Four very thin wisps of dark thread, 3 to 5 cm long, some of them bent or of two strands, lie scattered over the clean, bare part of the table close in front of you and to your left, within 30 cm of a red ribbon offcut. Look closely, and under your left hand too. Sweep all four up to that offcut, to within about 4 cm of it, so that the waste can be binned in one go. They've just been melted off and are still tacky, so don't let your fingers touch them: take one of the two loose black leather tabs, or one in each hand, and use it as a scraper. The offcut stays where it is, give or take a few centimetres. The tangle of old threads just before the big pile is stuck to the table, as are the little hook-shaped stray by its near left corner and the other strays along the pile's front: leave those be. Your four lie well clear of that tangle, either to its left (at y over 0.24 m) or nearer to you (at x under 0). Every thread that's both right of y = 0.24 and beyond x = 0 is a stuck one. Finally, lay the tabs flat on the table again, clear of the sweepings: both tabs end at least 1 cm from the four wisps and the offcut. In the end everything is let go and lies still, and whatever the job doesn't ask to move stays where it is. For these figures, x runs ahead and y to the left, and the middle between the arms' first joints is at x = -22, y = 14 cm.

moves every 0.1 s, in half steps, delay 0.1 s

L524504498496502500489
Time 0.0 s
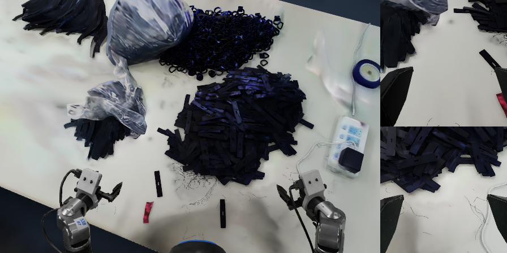C564 R583711308472563572594502535082e589698239 L447713311534559574592498460082e440706245

L550508496492504503489
L572518494490500505477
L576532491488496505483
L566534492488492505491
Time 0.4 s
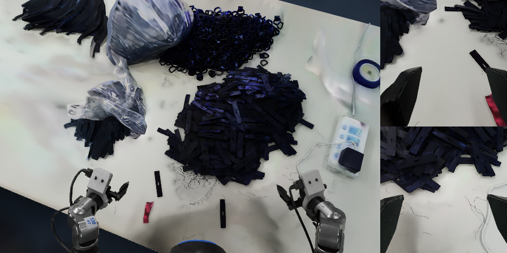C564 R583711308472563572594502535082e589698239 L457715310533562571592497460056e442707248

L561540490489486507484
L571544488488482503485
L577548487488478499492
L567548488490476499493
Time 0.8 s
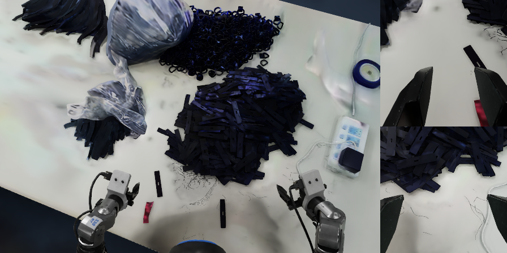C564 R583711308472563572594502535082e589698239 L466723310521568570596500472041e445710249

L555546491492476499494e511516491
L546546494494474501500e513516491
L542542496496476500500
L534528497498484498500
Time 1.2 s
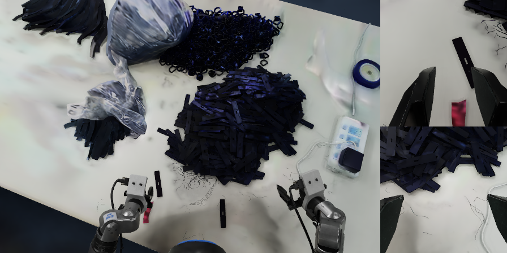C564 R583711308472563572594502535082e589698239 L475732308511571569599498487035e449715249

L520524498498486502500
L516522499498486504500
L518522498498486502500
L516520499498490502500
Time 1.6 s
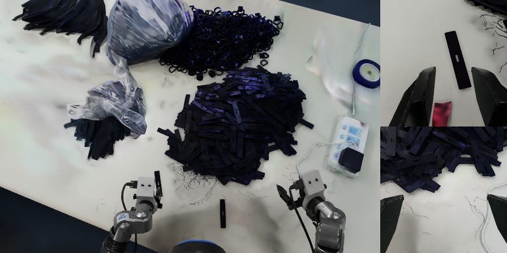C564 R583711308472563572594502535082e589698239 L478736308504573569600499496035e454718249

L512518499498490502500
L510516499498492502500
L512514499500492500500
L512514499500492500500
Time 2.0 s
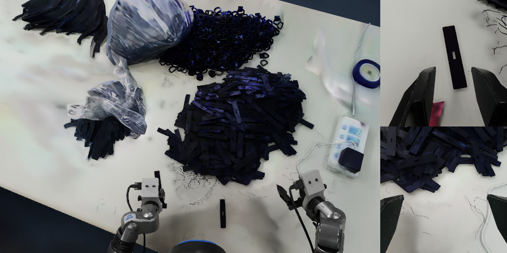C564 R583711308472563572594502535082e589698239 L480739308500573568600499501035e457720248

L510512499500494500500
L508506499
L506502499
L506500499
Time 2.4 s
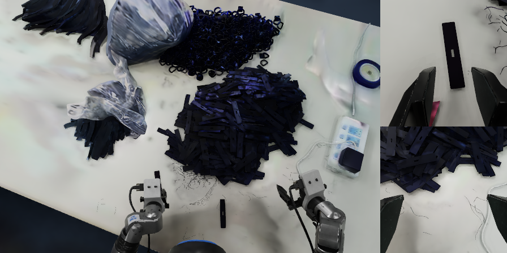C564 R583711308472563572594502535082e589698239 L480740308497574568600499505035e459721248

L506500499
L506500499
L506500499
L504500500
hold
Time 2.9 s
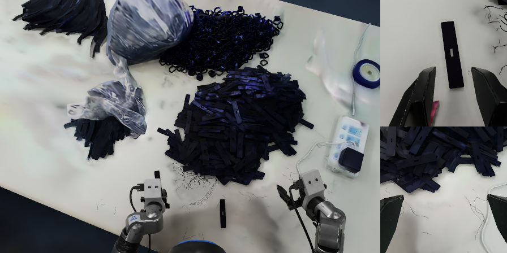C564 R583711308472563572594502535082e589698239 L481741308497574568600500504035e459722247

hold
L502514500506494501500
L504528500510486501500
L502530500516484503500
L500524504518484504500
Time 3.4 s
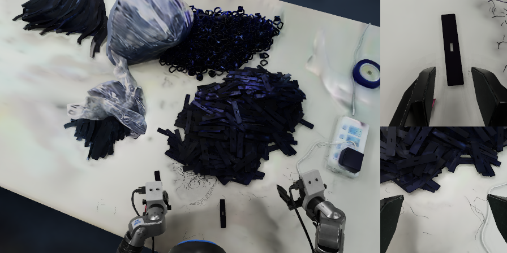C564 R583711308472563572594502535082e589698239 L481745307493571570599499511035e461723244

L500516504518486504500
L503512506518488502500
L498510504512492503500
L500510504506496501500
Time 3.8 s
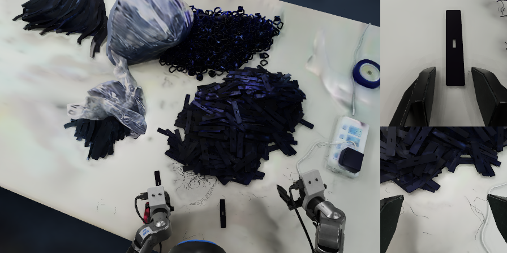C564 R583711308472563572594502535082e589698239 L481748308486564576598500518035e463725240

L502506502502500502494
L502504498498502500494
L504506496498502500492
L504506496498502500494
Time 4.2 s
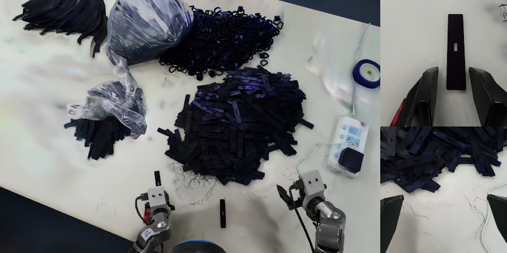C564 R583711308472563572594502535082e589698239 L481748308485563576598500519028e463725239

L504504496498502500489
L504504496498502500492
L504504496498502500491
L504504498498502500494
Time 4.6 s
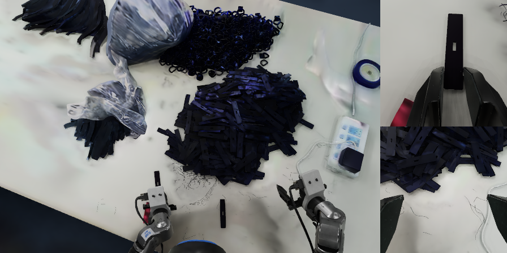C564 R583711308472563572594502535082e589698239 L481748308485562577598500519018e463725239

L502504498498502500495
L502502498498502500495
L502494498500502500505
L502486498502500500500
L500474500
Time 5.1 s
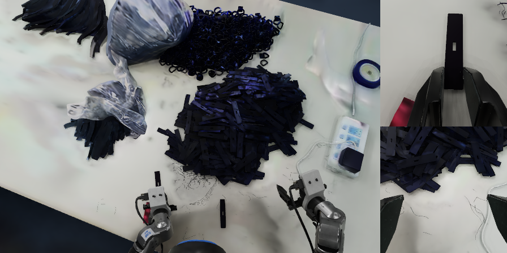C564 R583711308472563572594502535082e589698239 L482748307486563576599500517018e463725239

L496462502
L495464507506498499500
L495476509506498499500
L495486509504496500500
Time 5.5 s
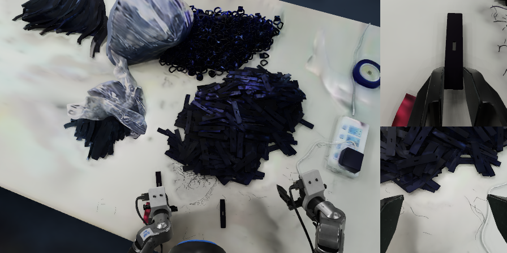C564 R583711308472563572594502535082e589698239 L482745307487564576599500516018e463725240

L493488509504496500500
L493488507504496500500
L493488507506496499500
L497490506506496499500
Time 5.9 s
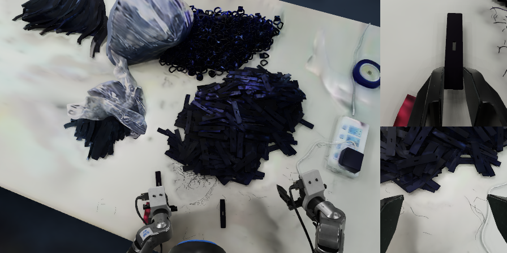C564 R583711308472563572594502535082e589698239 L482744307487564576599500517018e463725240

L497492506
L498496504
hold
hold
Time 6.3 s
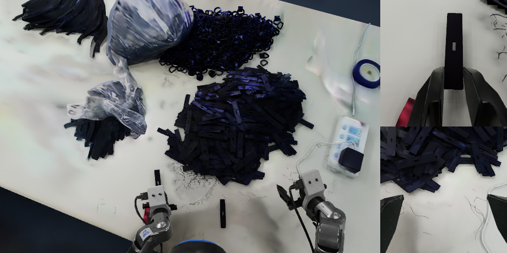C564 R583711308472563572594502535082e589698239 L481743308486562577598500518018e463725240

hold
hold
L507496489496510500500
L514492479494520501500
L527488461496534498500
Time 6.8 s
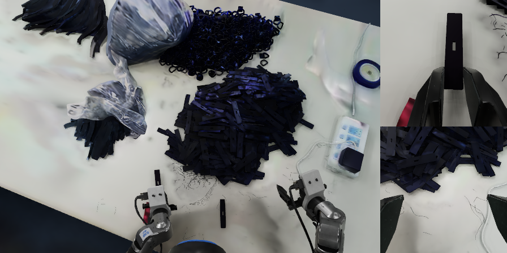C564 R583711308472563572594502535082e589698239 L482743307489563577599501514018e461724239

L532488453498540498500
L536488449500544498500
L540488450500546498500
L542492448498546498500
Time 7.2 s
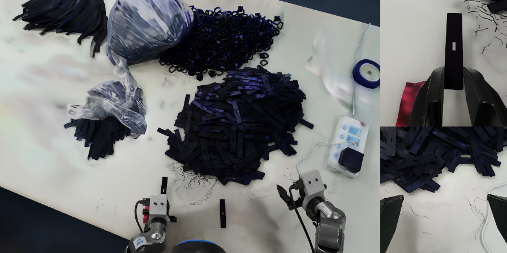C564 R583711308472563572594502535082e589698239 L487741299507563577599501490018e455722235

L541492446498546498500
L539496446498546498500
L537496446500546498500
L534496453500546498500
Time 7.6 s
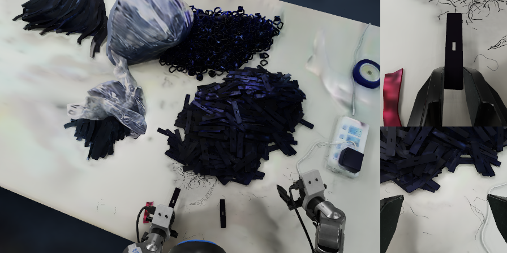C564 R583711308472563572594502535082e589698239 L493740289529564571593501462018e448717232

L530496457500544498500
L527498463500544498500
L523500466500544498500
L521500468500544500500
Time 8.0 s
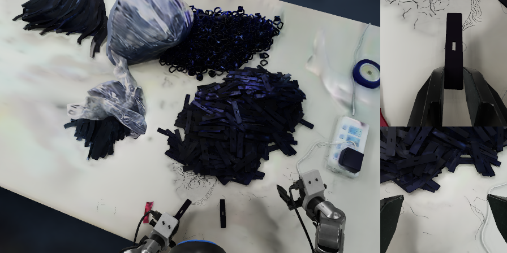C564 R583711308472563572594502535082e589698239 L498740283547564561579500438018e442710231

L521500468500544498500
L523500464500544498500e475460514
L523502464500544498500e479462516
L524506458498542500500
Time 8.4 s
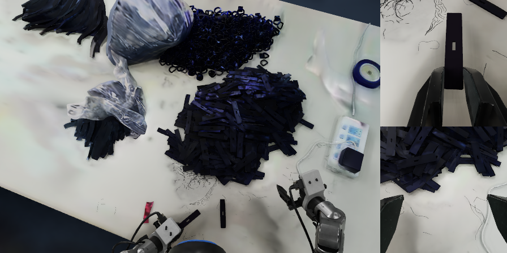C564 R583711308472563572594502535082e589698239 L502739277562563546559500419018e438704233

L528508455498542498500
L530510449498542500500
L531512445500544500500
L529516441498536502500
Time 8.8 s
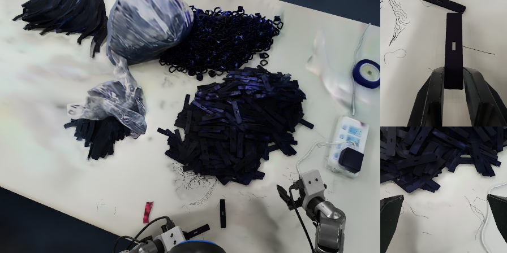C564 R583711308472563572594502535082e589698239 L508740269573563528536500407018e437703235

L527516443498526502500
L524514450498518502500
L520514458498514502500
L515512467498510502500
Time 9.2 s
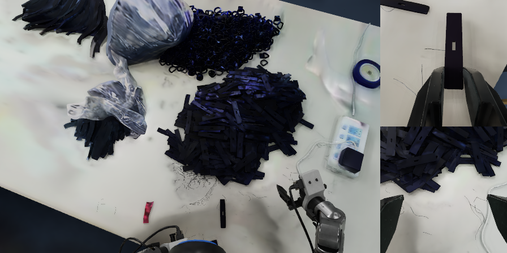C564 R583711308472563572594502535082e589698239 L512743261575563518523500403018e438705236

L510506477498506500500
L506504479498506500500
L508504481498508500500e499498510
L510504479500510500500e501500512
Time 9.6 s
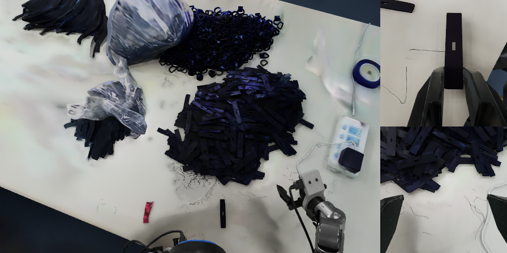C564 R583711308472563572594502535082e589698239 L514744258576564515519500402018e439706236

L508506479498510500500
L506510477496508500500
L506510481498508500500
L505508486
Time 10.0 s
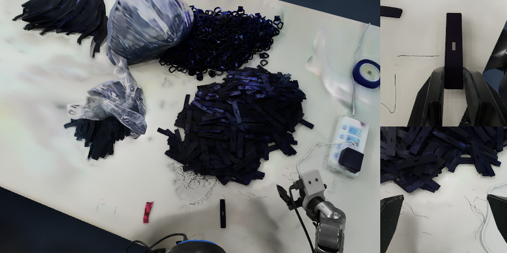C564 R583711308472563572594502535082e589698239 L516744255577563511514501401018e440706238

L501506492
L498504496
L498504496
L498504496
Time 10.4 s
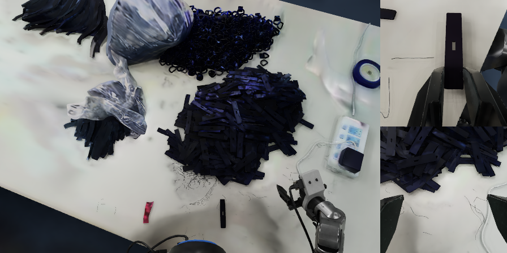C564 R583711308472563572594502535082e589698239 L516745255577563510512501401018e440707238

L498504496
L498504496
L498502498
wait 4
L500510500498496500500
L500518500498492500500
L498520502500492502500
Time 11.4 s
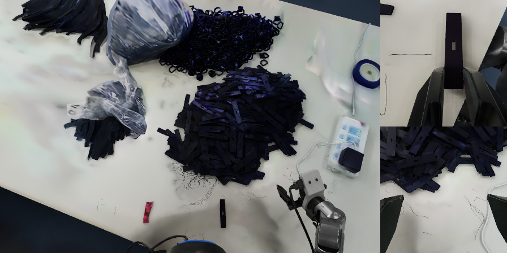C564 R583711308472563572594502535082e589698239 L516747254576564510514499401018e440707237

L498516504502494504500
L492510505501490506500
L489508507499486506500
L479506510499476506500
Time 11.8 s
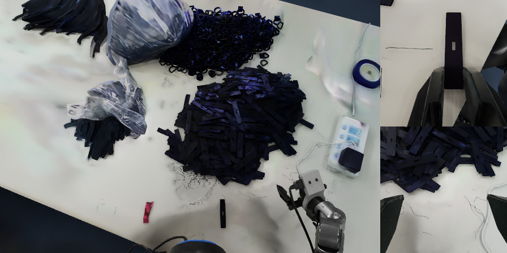C564 R583711308472563572594502535082e589698239 L515748255575565514520499402018e440708235

L473508512501470506500
L469506515500466504500
L469506517500468504500
L468506519501466506500
